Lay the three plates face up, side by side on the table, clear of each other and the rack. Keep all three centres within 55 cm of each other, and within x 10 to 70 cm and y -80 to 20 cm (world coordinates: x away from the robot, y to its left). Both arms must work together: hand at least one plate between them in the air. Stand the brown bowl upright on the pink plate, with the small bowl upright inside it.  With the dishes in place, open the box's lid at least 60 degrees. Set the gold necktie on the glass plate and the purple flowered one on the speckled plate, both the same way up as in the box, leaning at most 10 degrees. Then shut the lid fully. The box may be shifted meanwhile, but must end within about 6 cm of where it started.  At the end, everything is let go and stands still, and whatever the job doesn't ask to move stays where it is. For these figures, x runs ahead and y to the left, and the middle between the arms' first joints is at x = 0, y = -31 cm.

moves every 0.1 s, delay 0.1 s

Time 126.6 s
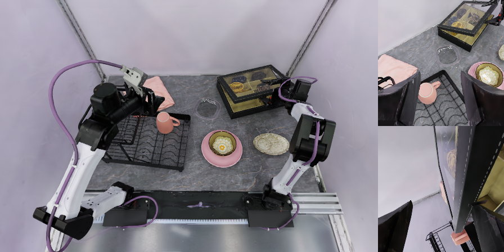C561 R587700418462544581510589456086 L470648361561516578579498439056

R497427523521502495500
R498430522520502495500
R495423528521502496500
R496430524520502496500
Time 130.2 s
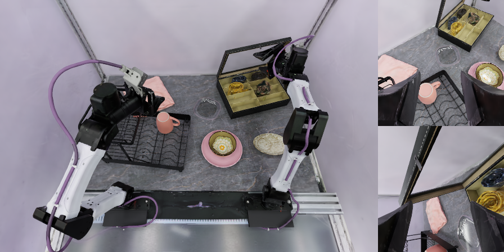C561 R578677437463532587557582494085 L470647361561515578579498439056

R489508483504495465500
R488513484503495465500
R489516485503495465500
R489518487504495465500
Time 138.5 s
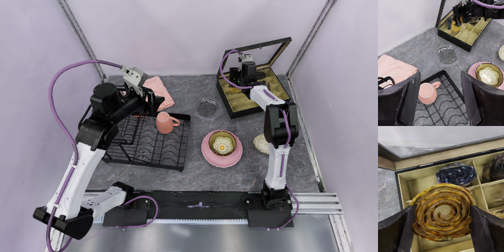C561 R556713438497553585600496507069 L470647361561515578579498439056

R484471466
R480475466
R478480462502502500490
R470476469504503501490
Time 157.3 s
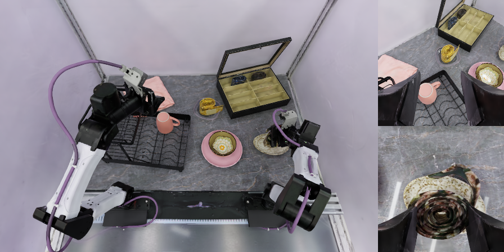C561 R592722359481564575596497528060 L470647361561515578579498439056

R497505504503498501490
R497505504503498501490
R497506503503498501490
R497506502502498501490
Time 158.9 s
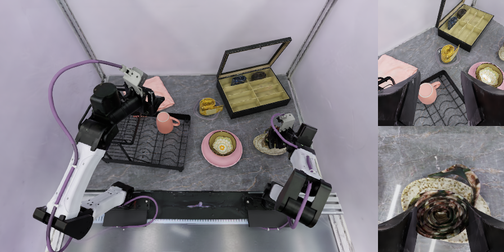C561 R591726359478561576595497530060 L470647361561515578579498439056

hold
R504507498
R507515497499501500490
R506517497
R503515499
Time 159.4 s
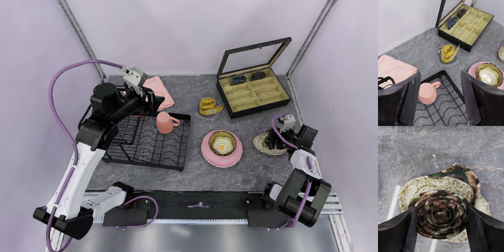C561 R592728358479562576596498528060 L470647361561515578579498439056

R501508502
R501503503
R501502502
R500502501
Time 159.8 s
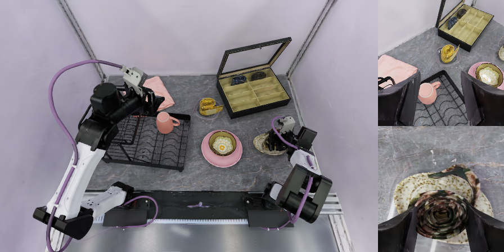C561 R592730359479561576596497528060 L470647361561515578579498439056

R499503500
R499503500499499500514
R499503500499499500509
R499502500499499500507
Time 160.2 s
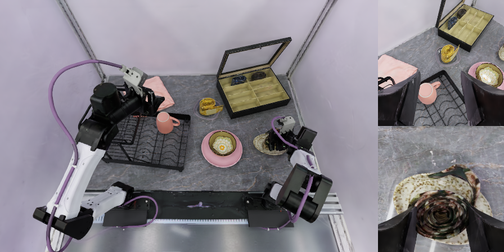C561 R592730359479561576596497529070 L470647361561515578579498439056

hold
hold
hold
hold
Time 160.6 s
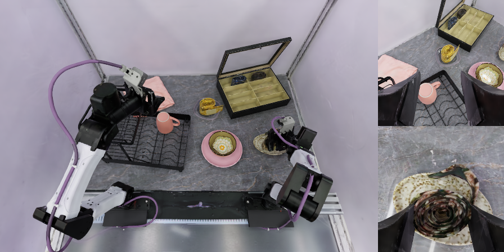C561 R592730359479561576596497529068 L470647361561515578579498439056

R500500500500500500516
R501500499500501500516
R500500499500501500512
hold
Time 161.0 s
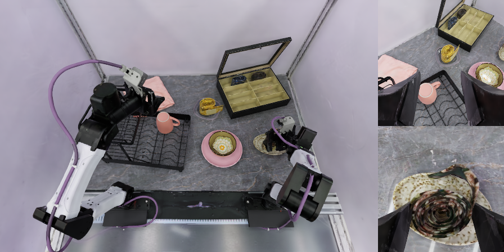C561 R592731359479561576596497529084 L470647361561515578579498439056

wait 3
R501497499
R501495499
R501482498
R501471497
R501457496
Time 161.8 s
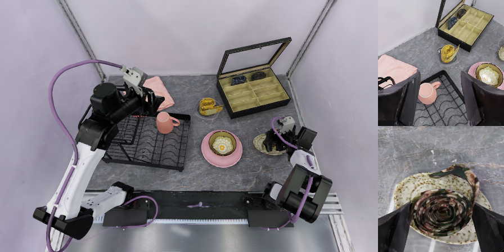C561 R592728358479562576596497529084 L470647361561515578579498439056

R503449496
R501451494498501504500
R497458493496502509500
R493467497495505517500
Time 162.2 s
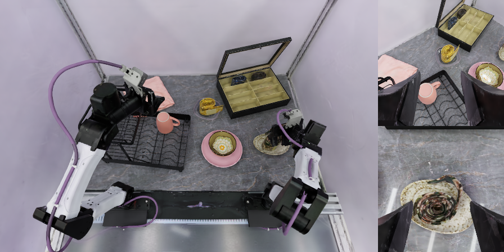C561 R595712359481559579596494527084 L470647361561515578579498439056

R490473503495507523500
R488475511496510527500
R488475518496511530500
R487473524496512530500
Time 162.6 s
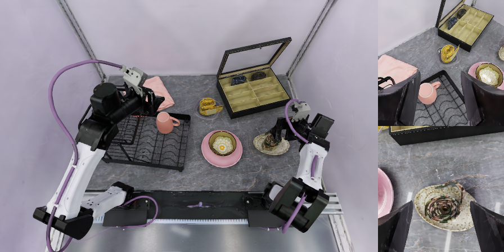C561 R593704362477558578597514518084 L470647361561515578579498439056

R487469529497512530500
R485467536499511530500
R485465541500511529500
R486465545501512528500
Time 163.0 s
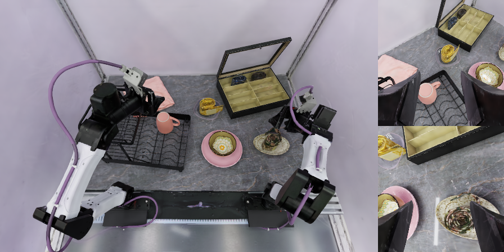C561 R591697370472554579592540506084 L470647361561515578579498439056

R487463547501512527500
R491469538502510521500
R493470539502510519500
R493471541501510518500
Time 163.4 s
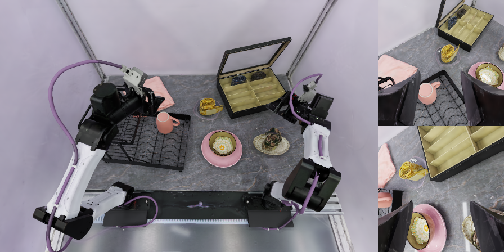C561 R588690381467548581580560497084 L470647361561515578579498439056

R493472541501509516500
R493472544502510517500
R494472545501511517500
R495473544502511516500
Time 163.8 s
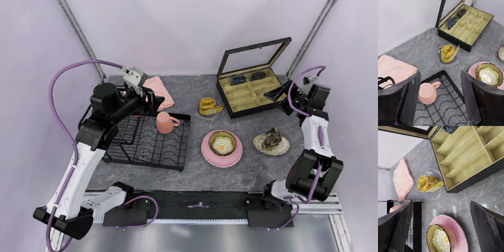C561 R585685392465544583569572490084 L470647361561515578579498439056

R494471547502511516500
R494472548502511517500
R494471548502511516500
R493471550502511517500
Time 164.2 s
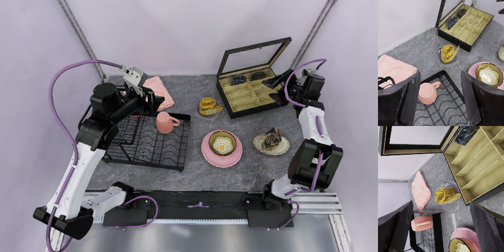C561 R583679404465540585555582484084 L470647361561515578579498439056

R493472550502511517500
R493472550502511517500
R493472551502511517500
R493473551502512517500
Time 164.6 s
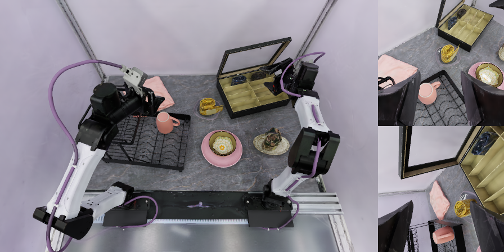C561 R580674418466536587540589479084 L470647361561515578579498439056

R493473549502511516500
R495478538503509512500
R497480533503508511500
R498482528503508509500
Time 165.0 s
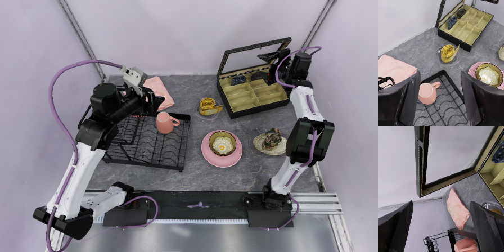C561 R578671429467533589526593475084 L470647361561515578579498439056

R498481529503507508500
R497482526503506507500
R497485523503506506500
R498487519502505505500
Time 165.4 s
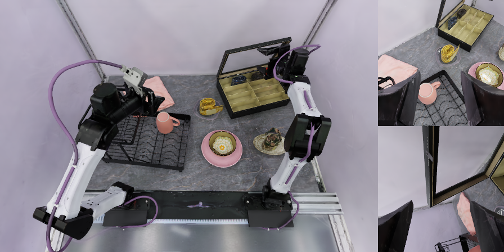C561 R578668435469530590518595474084 L470647361561515578579498439056

R498489517502505504500
R498489517503504504500
R498490516502504503500
R498491516502504503500
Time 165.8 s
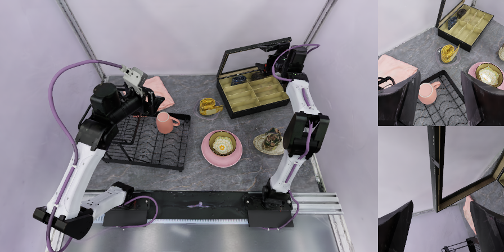C561 R577667438470529591513596474084 L470647361561515578579498439056

R498491513502503502500
R499492510502503501500
R499494507502502501500
R499494507502502500500
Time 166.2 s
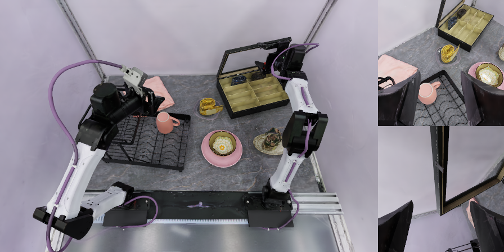C561 R577666440471528591511596474084 L470647361561515578579498439056

R499494507
R499495507
R499496506
R500497503
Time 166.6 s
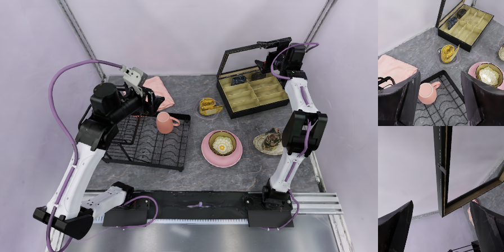C561 R577665441471527592511596475084 L470647361561515578579498439056

R501497502
R501497501
R500497501
hold
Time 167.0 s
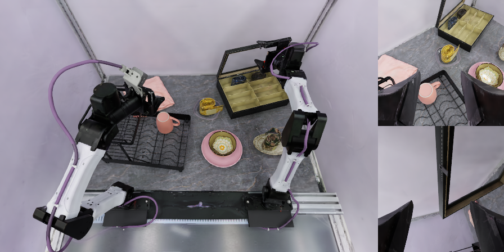C561 R577664441472527592511596475084 L470647361561515578579498439056

hold
hold
hold
hold
hold
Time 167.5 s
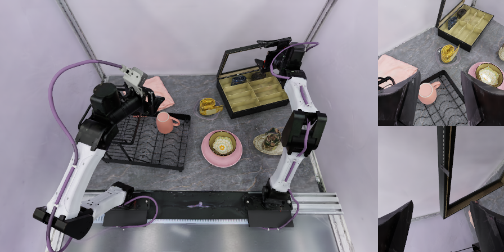C561 R577664441472526592511596476084 L470647361561515578579498439056

hold
R494506513
R489511526
R490511525
R488516528
R489516529
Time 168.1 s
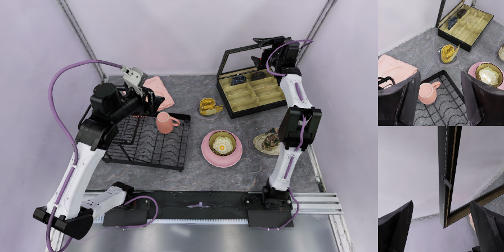C561 R573668449471527592511596476084 L470647361561515578579498439056

R494506524
R493514522
R493522520496502500500
R497526515497502500500
